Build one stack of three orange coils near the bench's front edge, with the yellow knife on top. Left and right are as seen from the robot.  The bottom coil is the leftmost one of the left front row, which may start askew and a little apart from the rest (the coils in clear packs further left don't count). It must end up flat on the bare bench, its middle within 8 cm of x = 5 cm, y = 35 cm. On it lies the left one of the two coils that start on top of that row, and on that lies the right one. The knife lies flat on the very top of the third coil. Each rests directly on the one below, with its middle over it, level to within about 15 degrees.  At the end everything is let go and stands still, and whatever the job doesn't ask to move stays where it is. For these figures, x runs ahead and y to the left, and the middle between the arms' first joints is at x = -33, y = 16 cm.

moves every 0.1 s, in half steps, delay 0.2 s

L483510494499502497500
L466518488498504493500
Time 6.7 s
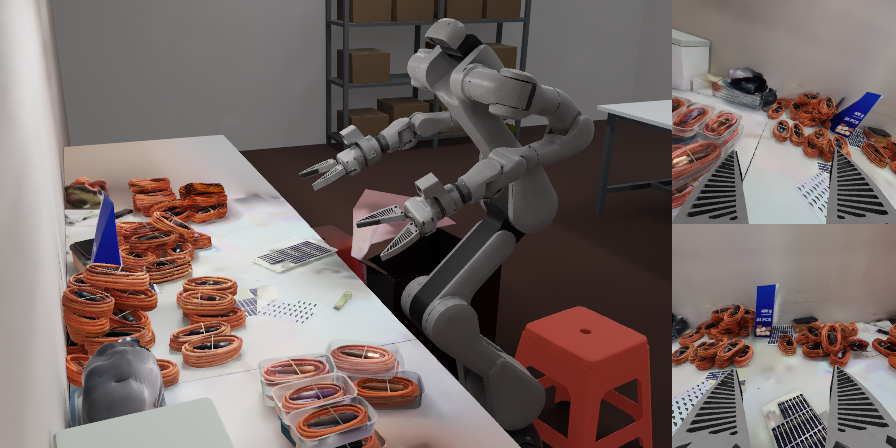C520 R476663775412538471468500595119e634611809 L517666654412538471458469585120e665616719

L428534476496508488500e457620406
L398544465493510485500e420654373
L378546467491514484493
L375542463491514484493
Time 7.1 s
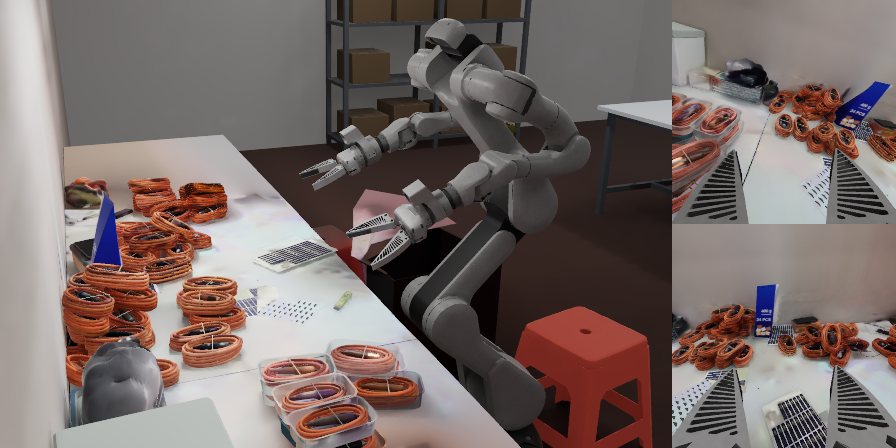C520 R476663775412538471468500595119e634611809 L507675650415546473459474587120e656632707

L374542459491514484493
L376544455491514484500
L377546453492512482495
L378546450492512482500
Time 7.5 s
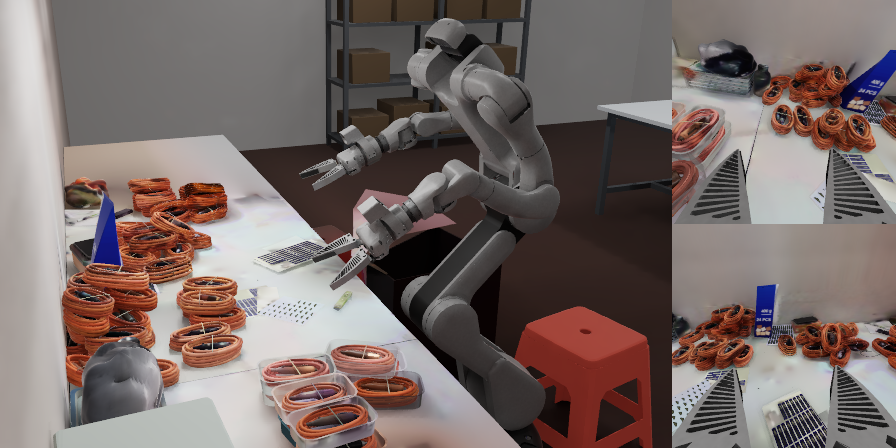C520 R476663775412538471468500595119e634611809 L481689643420557480466484593107e626654682

L378544450492512482495
L380544450490512481500
L384544452492510482495
L387542448492510482500
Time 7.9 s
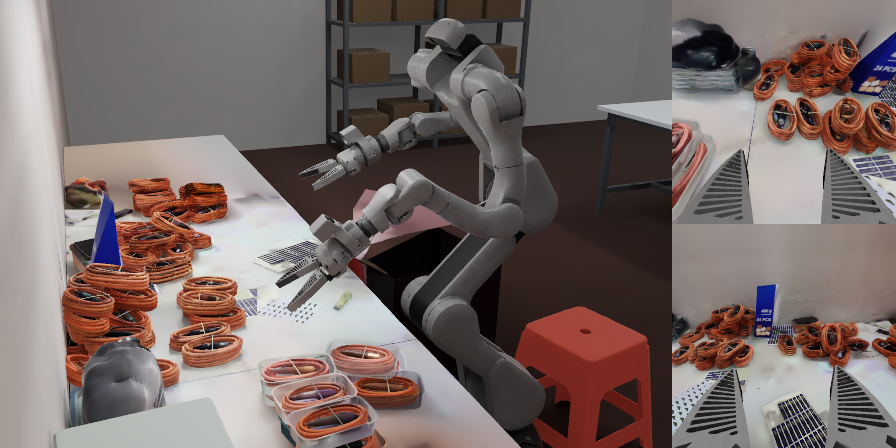C520 R476663775412538471468500595119e634611809 L461700636427566484472492596101e602656665

L411526457491508488500e403456433
L436510464494504494500e435462451
L468502478
L487494489
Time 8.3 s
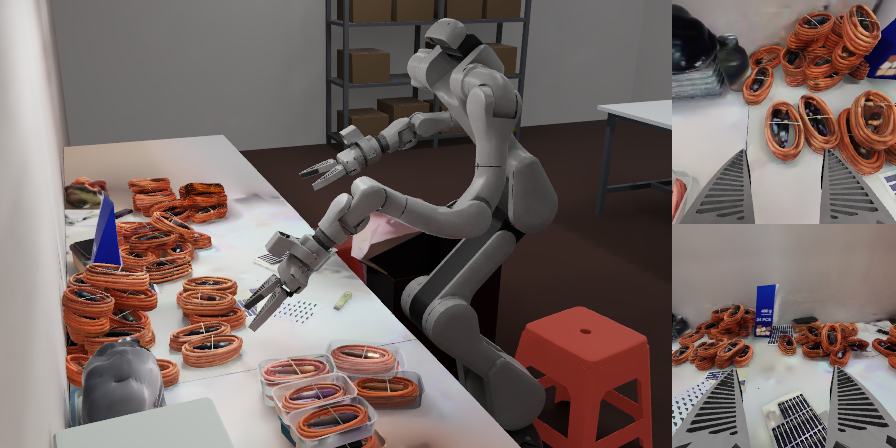C520 R476663775412538471468500595119e634611809 L444708630433573485477499597098e583650654

L496496499
hold
hold
hold
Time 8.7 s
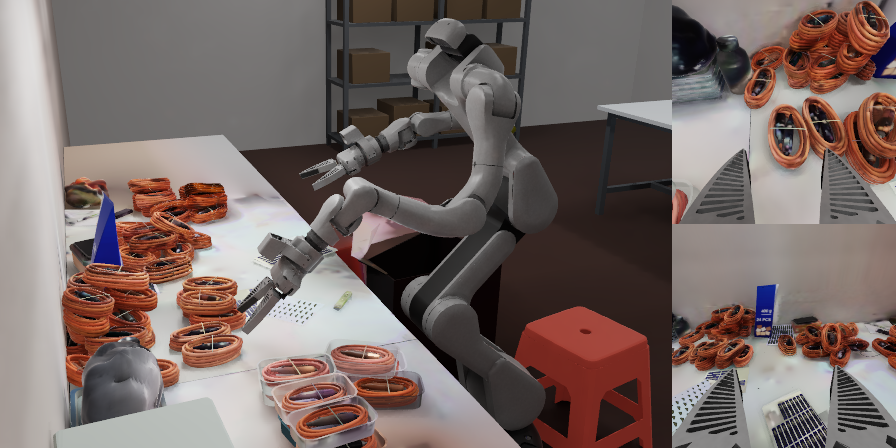C520 R476663775412538471468500595119e634611809 L443708628433573485477499597098e580648651

L494522500500500500491
L489544500500500500491
L481556495500500500495
L474556490
L474544490
L475532493
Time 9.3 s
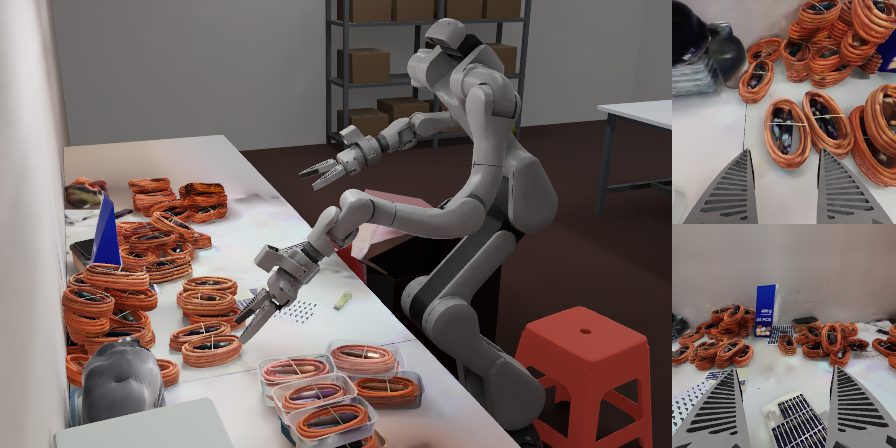C520 R476663775412538471468500595119e634611809 L439718628433573485477499597087e578648652

L477524492
L481520489
L492510480
L503500475
